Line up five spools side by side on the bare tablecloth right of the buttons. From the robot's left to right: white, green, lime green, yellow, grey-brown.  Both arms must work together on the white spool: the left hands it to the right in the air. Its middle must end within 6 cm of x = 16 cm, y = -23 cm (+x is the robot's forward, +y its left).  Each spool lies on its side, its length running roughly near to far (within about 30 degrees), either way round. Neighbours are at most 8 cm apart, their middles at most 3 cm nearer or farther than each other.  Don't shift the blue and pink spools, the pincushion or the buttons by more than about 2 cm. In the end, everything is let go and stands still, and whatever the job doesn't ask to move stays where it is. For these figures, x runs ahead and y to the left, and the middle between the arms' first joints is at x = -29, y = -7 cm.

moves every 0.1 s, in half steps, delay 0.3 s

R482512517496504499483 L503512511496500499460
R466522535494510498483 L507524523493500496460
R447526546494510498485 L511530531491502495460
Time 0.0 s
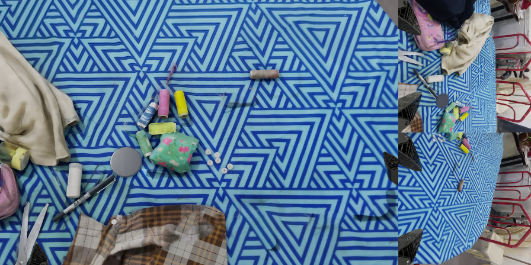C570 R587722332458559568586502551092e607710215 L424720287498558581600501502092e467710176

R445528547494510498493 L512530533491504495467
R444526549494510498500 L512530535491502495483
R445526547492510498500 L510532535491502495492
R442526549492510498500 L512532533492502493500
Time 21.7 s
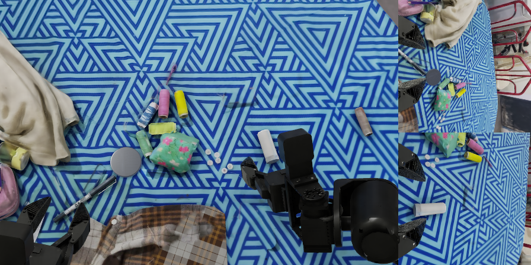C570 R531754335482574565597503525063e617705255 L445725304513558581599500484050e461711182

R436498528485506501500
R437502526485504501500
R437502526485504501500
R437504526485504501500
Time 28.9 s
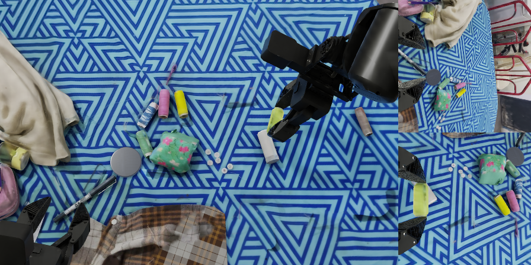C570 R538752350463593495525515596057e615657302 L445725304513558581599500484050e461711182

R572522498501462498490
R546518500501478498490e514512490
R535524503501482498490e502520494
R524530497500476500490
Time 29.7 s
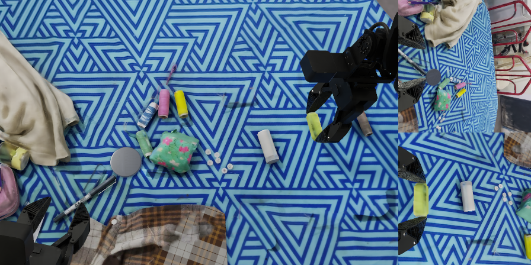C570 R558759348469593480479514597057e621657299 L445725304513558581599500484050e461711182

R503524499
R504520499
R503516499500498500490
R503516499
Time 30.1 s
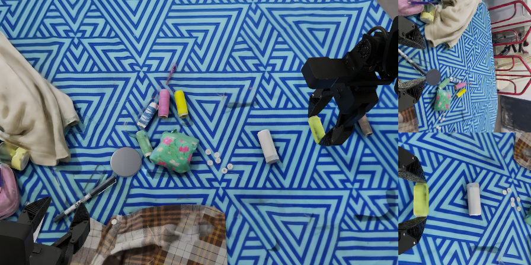C570 R560763348470593479475514596057e620659299 L445725304513558581599500484050e461711182

R503516499500496500490
R503516499
R503512499
R501508498499500497514
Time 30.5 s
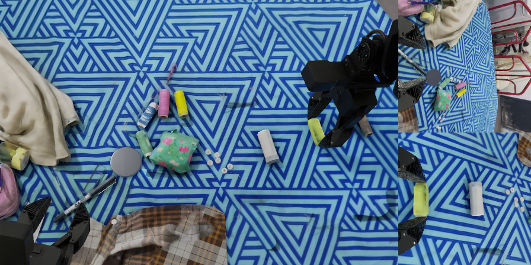C570 R560765348470593479474514596057e619660299 L445725304513558581599500484050e461711182

R501504498499500497511
R503502499500498500509
R504502501
R504502501
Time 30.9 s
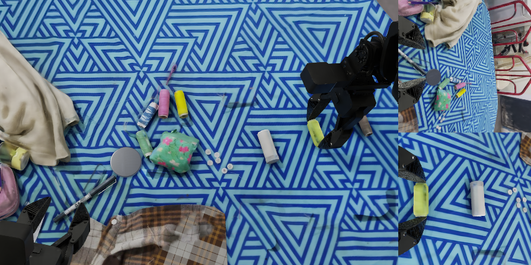C570 R560767348470593478473514595061e618661300 L445725304513558581599500484050e461711182

hold
hold
hold
R501476503
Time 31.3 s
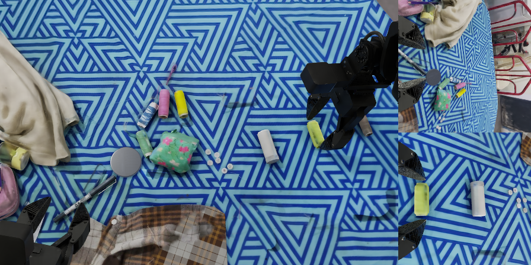C570 R560767348470593478473514595066e618661300 L445725304513558581599500484050e461711182

R501448509
R482434515502512501468
R463434516503522503468
R441448506503526505473
R433462506503528505489
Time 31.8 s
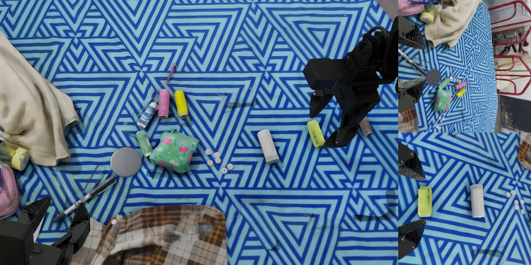C570 R561762349471593478475515596064e619659300 L445725304513558581599500484050e461711182

R425476499503528505500
R421482498503528505500e482518505
R420488493501526504500e476528503
R417494490500528506500
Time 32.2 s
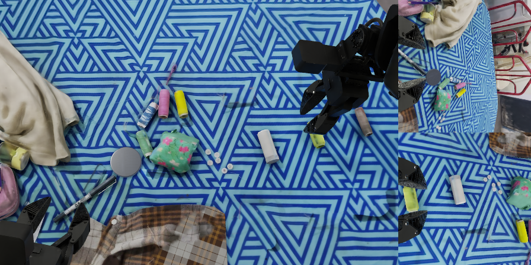C570 R553754350466593485492513599036e620655300 L445725304513558581599500484050e461711182

R419496491500528506500
R421498491500528506500
R421498491501528504500
R423498492501528504500
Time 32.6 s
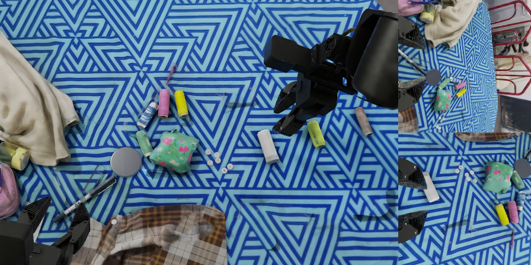C570 R538752350462592494513512598036e616659301 L445725304513558581599500484050e461711182

R424496494500530506500
R426498495500530506500
R424498494501530504500
R423498492501530504500e440556483
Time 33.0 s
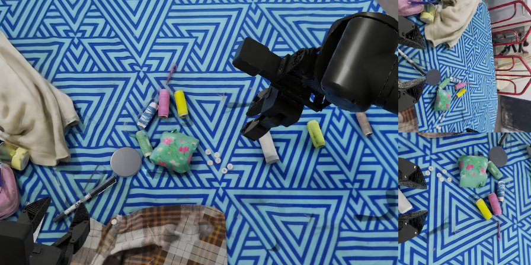C570 R523753349460592503533511594036e608666302 L445725304513558581599500484050e461711182

R423498492500530506500e440556478
R425500491498530508500
R427502491498530506500
R425500491498530506500
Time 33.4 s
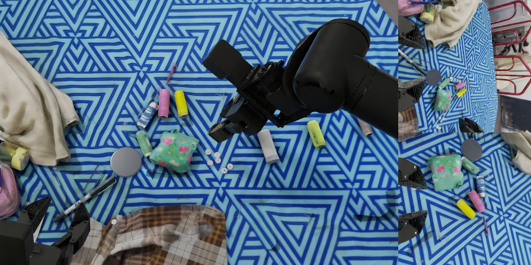C570 R507752349460591516554509583036e596676300 L445725304513558581599500484050e461711182

R425502491498530506500
R427502493500530506500
R456502492499518504500
R461504490497514503500
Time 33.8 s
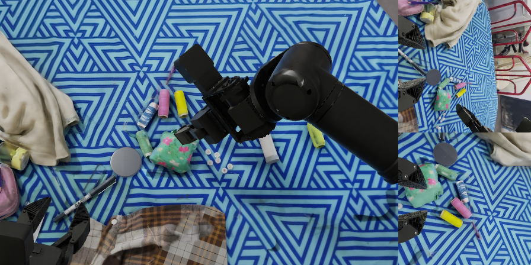C570 R495753348462589523569511572036e585684295 L445725304513558581599500484050e461711182

R463504503499520502500e472498495
R452504493499518502500e472496497
R476504496503508499500
R479504500502508501500
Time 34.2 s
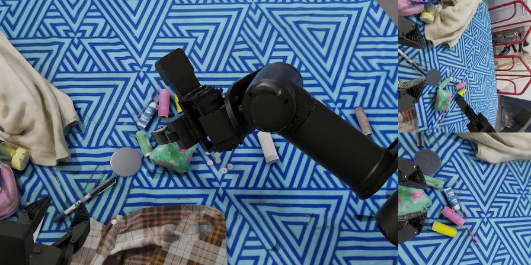C570 R483753347464588530580513558036e575688291 L445725304513558581599500484050e461711182

R482506503499510502500
R480508498499510502500
R487506502500508500500e492492506
R485506499500506500500e497488510
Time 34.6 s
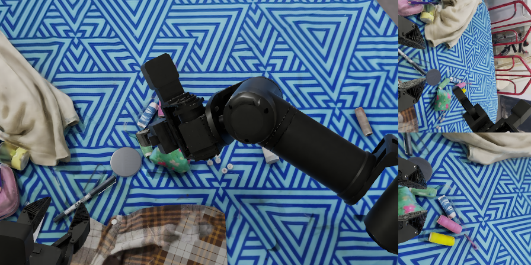C570 R477754347466588533585513552036e571687291 L445725304513558581599500484050e461711182

R492504506503506499500
R494504504
R489502501499506502500
R489502501
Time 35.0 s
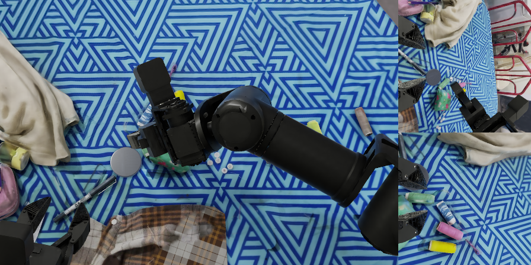C570 R474756346467588535587514547036e569687290 L445725304513558581599500484050e461711182

R494502500e499490508
Re503490509
R504498506
R503498505
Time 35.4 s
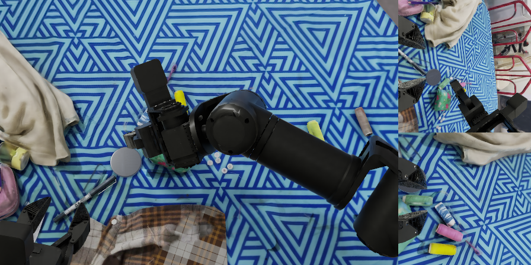C570 R472756346468588536588514544036e567686290 L445725304513558581599500484050e461711182

R501498504
R501498504
hold
hold
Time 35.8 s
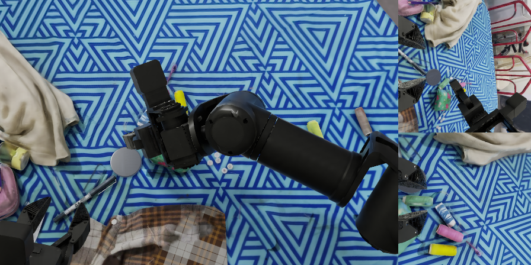C570 R472757346468588536588514544036e568685291 L445725304513558581599500484050e461711182

hold
R495522503499500497500
R490546505500500494500
R489550503
R491542501
R497530503
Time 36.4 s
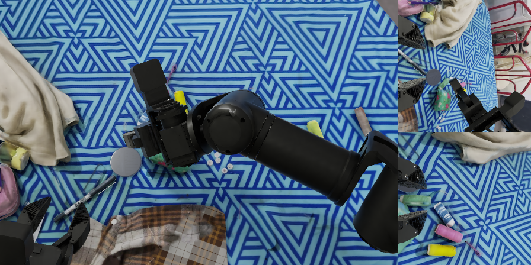C570 R472759347469588536589513544036e566685291 L445725304513558581599500484050e461711182

R501520504
R499510502501498498487
R499502502501498498487
R498500499500500500477
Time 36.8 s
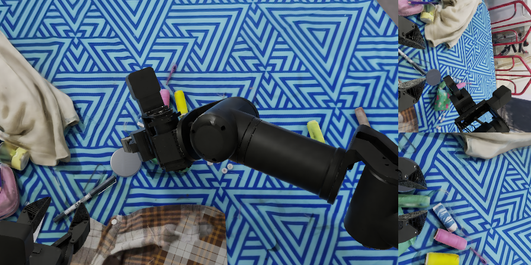C570 R470767348470588536589513544036e562681292 L445725304513558581599500484050e461711182

R498498499500500500483
R499492497500500500488
R499482497500500500490
R497460497500498500490
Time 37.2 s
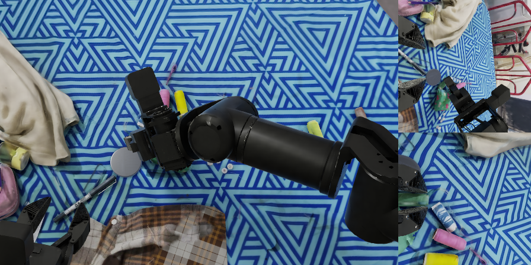C570 R470767348470589536589512544021e561679293 L445725304513558581599500484050e461711182

R498442499500498500490
R495436503
R496440501
R496466499
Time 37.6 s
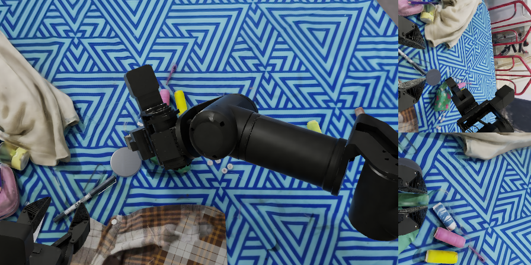C570 R471763348471589536589511544020e563678294 L445725304513558581599500484050e461711182

R496486499
hold
hold
R528500498500502500490
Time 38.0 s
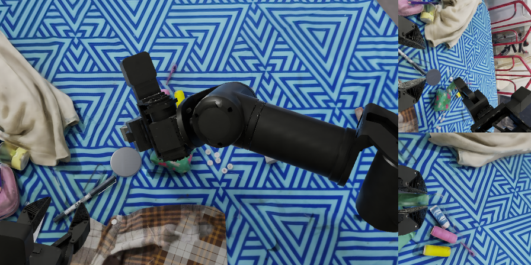C570 R470754348470589536589512544020e566676296 L445725304513558581599500484050e461711182

R555498499
R571502502501504498490
R570500499501504496490
R568498497
R570498497501502498490
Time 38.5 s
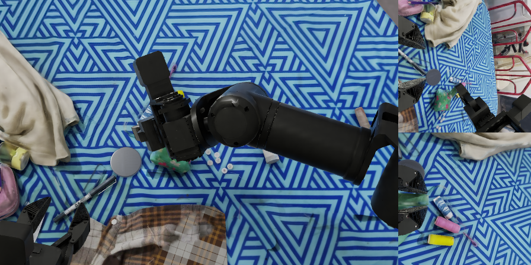C570 R475753349471589536589511544020e571678297 L445725304513558581599500484050e461711182

R572500498499504497490
R570500497499504497490
R571498500
R572498498501502496490
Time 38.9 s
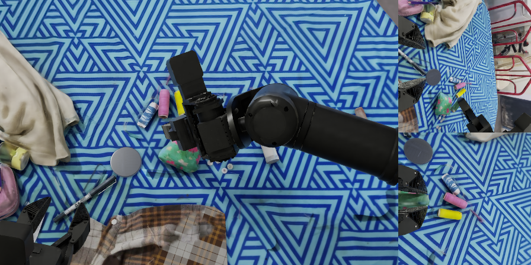C570 R492753349474589538591508541020e586680298 L445725304513558581599500484050e461711182

R572498498
R570498497501502498490
R572500498501504498490e557508481
R570500497501504498490e554508477
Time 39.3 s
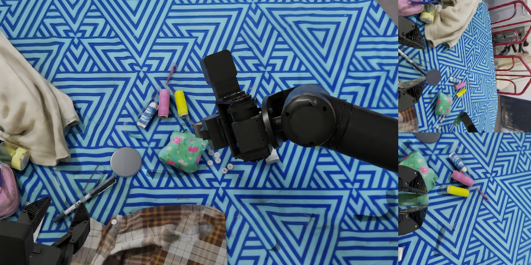C570 R506752350477589539592506539020e598681296 L445725304513558581599500484050e461711182

R572502498501504498490
R573502501501504496490
R571506500
R570508497501502498490
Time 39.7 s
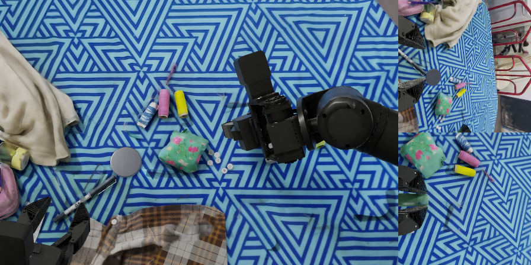C570 R521752350480589540593505537020e610681293 L445725304513558581599500484050e461711182

R571516500501504496490
R566522498
R540516498
R530522499501502498490e511510485
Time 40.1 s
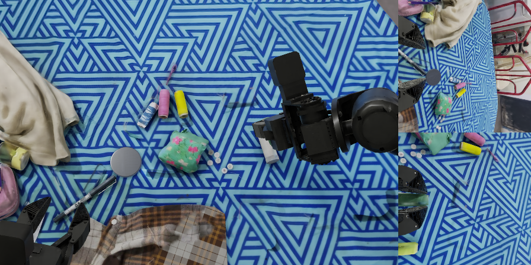C570 R534753350482589541594503535020e619679290 L445725304513558581599500484050e461711182

R521528500e505516485
R525536495499502497490
R520526498
R509522499
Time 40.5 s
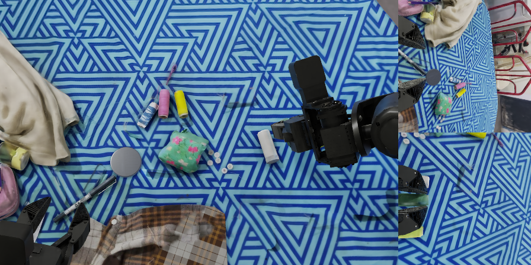C570 R544757351484589542594501534020e626679286 L445725304513558581599500484050e461711182

R503522499
R501524498
R499520497
R501516498
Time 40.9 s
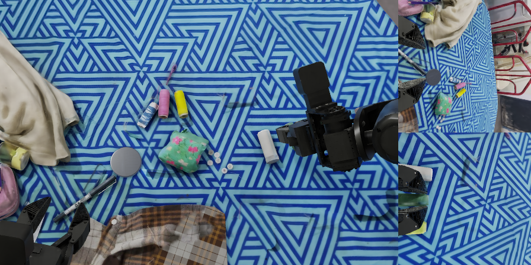C570 R547762350485589542594500533020e626680284 L445725304513558581599500484050e461711182

R501514498
R501514498
R499514497
R499512497
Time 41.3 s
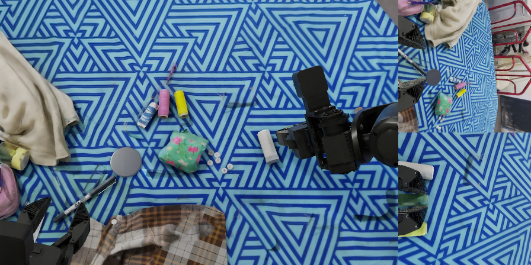C570 R547765350485589542594500533020e626681284 L445725304513558581599500484050e461711182

R498508499500500500514
R498504499500502500513
R499504497500502500511
R499504497500500500505
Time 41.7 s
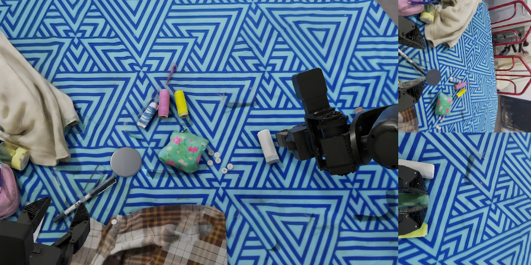C570 R547767350485589542594500533021e625682284 L445725304513558581599500484050e461711182

hold
hold
hold
hold
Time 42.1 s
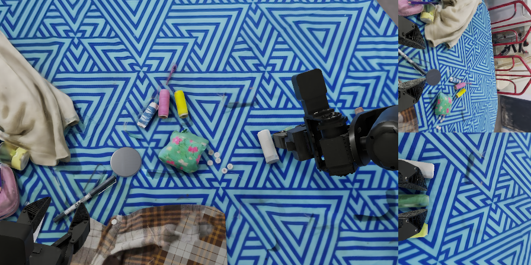C570 R547767350485589542595500532031e625682284 L445725304513558581599500484050e461711182

hold
R499472496
R501446492
R480432498501500503500
R463434505501502503500
R441450508501504504500
R431464513500504506500
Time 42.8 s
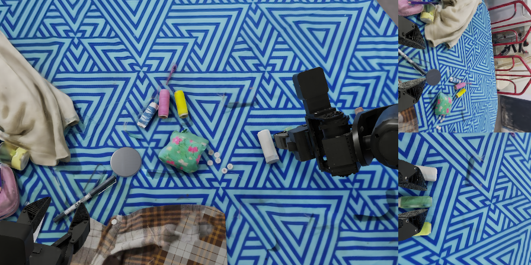C570 R547762349486590542595500532031e626681284 L445725304513558581599500484050e461711182

R427480516500504506500
R428486521501504504500e436524515
R426494520501504504500e432524514
R426498520501504504500
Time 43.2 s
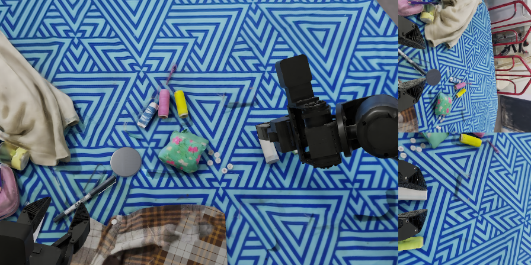C570 R535753350485589542596502530031e619682288 L445725304513558581599500484050e461711182

R431500520499506504500
R430498522499506504500
R430498522501504504500
R430500522501504503500
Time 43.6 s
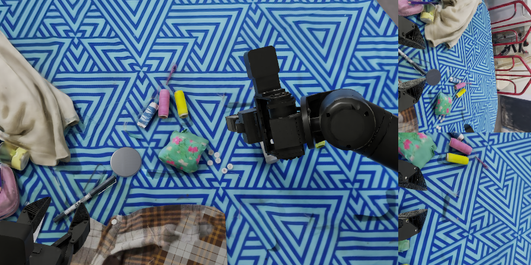C570 R521753354483589543596505527031e606686291 L445725304513558581599500484050e461711182

R458500514
R462500513501502503500
R463502516
R455500511499502502500
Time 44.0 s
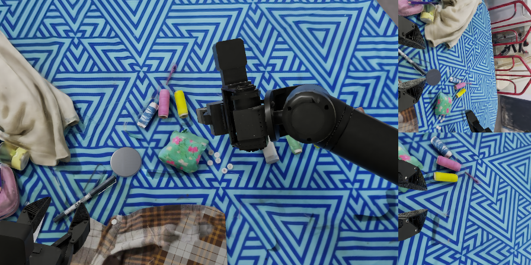C570 R507753357483589543597507524031e593686293 L445725304513558581599500484050e461711182

R474498510
R480502510501502503500
R482506511
R481508506
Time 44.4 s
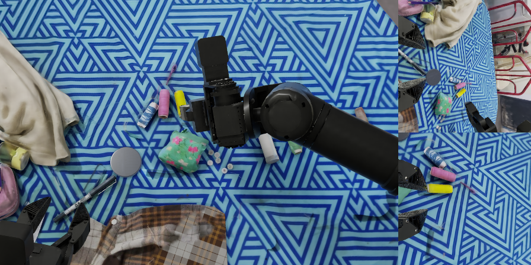C570 R500754359482588543597508523031e586686294 L445725304513558581599500484050e461711182

R485504508499502502500
R489502507
R489502507
R489500507
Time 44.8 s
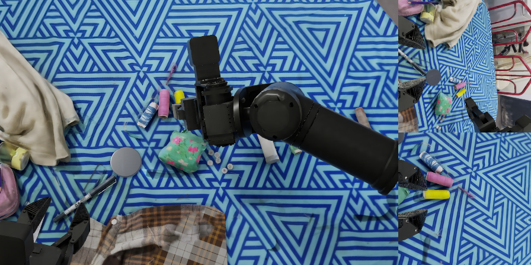C570 R496755360482588544597510522031e582685294 L445725304513558581599500484050e461711182

R490500505
R489502507
R492500506
R497498503
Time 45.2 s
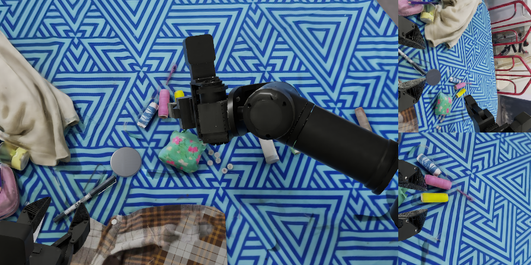C570 R494756361481588543597510521031e580685294 L445725304513558581599500484050e461711182

R501496503
hold
hold
hold
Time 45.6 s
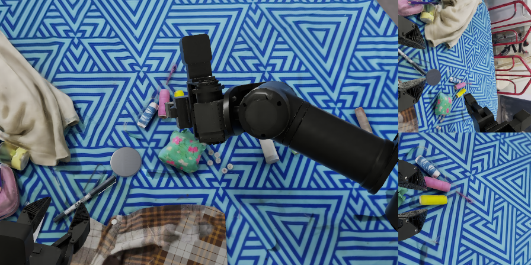C570 R493757361481588543597510521031e578684294 L445725304513558581599500484050e461711182

R496522507
R493544510502502501500
R496552507
R495546503
R497532501
R499522502
R499510502500500500490
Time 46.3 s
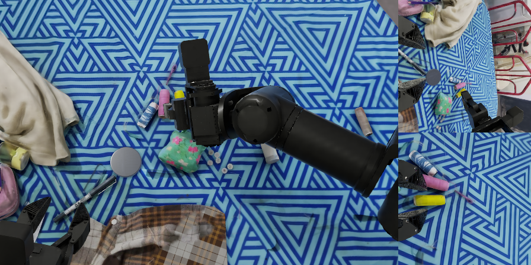C570 R492764363481587545597511520031e575685293 L445725304513558581599500484050e461711182

R500504500500500500490
R498500499500500500479
R498500499500500500484e501490509
R498492499500500500489e505486510
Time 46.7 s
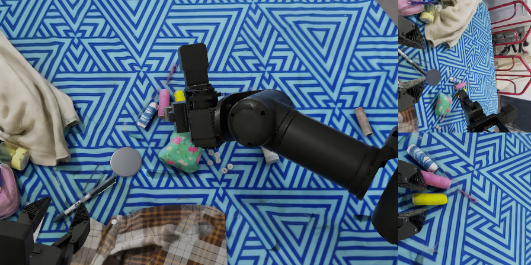C570 R492767363482588544597510520028e573685293 L445725304513558581599500484050e461711182

R503482503501498498490
R499460502500500500490
R498444499499500502490
R496438501
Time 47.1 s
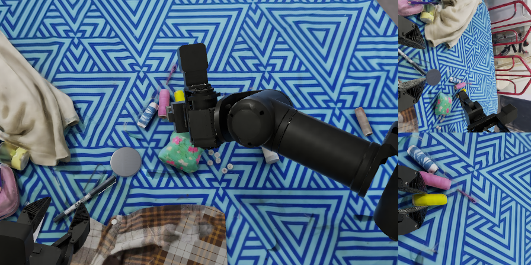C570 R492767363482588544597510520020e574684294 L445725304513558581599500484050e461711182

R496442501
R496466499
R496486499
hold
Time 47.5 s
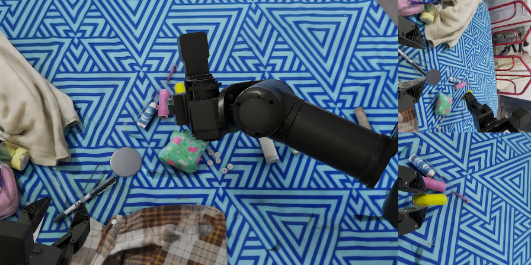C570 R492757364482588544597510520020e577682296 L445725304513558581599500484050e461711182

R499502496
R499502496
hold
hold
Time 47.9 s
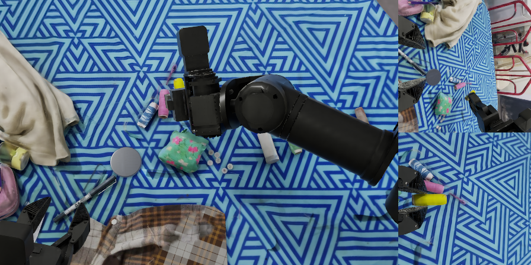C570 R492754364481588545597510520020e577681297 L445725304513558581599500484050e461711182

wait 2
R527498496
R553498492501500498490
R571502489
R568502484499498497490
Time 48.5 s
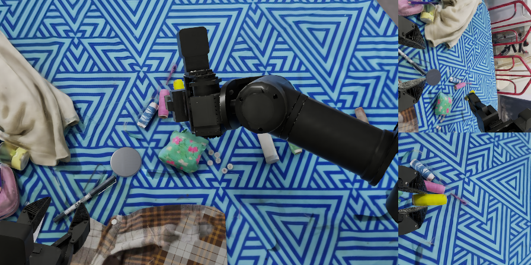C570 R492753363481588544597511521020e579681296 L445725304513558581599500484050e461711182

R571502483
R572500485501498498490
R572502485
R570502485499498496490
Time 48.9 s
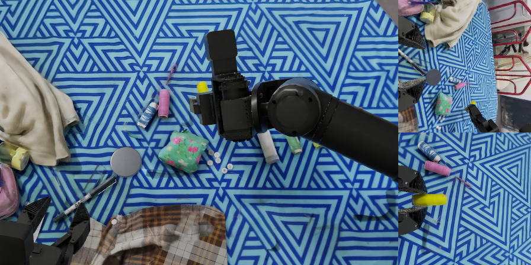C570 R505753362482588545597509521020e591683296 L445725304513558581599500484050e461711182

R570500485e557508479
R570498485e559508475
R573500488501500498490
R574502486
